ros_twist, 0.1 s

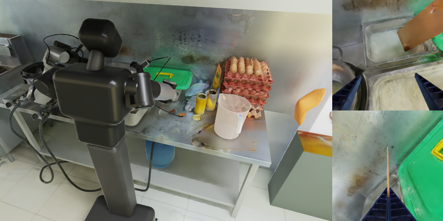R 576 7 239, 99 8 -13, -5 -62 -78, 3. L 447 319 276, 81 -21 -54, -27 -96 -3, 103. Camera -718 -509 886, 77 19 -61, 24 -97 0

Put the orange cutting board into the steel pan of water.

right_twist: {linear: {x: 0.013, y: 0.031, z: -0.078}, angular: {x: -0.28, y: -0.02, z: -0.03}}
right_gripper: {position: 0.000}
left_twist: {linear: {x: 0.000, y: 0.000, z: 0.000}, angular: {x: 0.00, y: 0.00, z: 0.00}}
left_gripper: {position: 0.103}
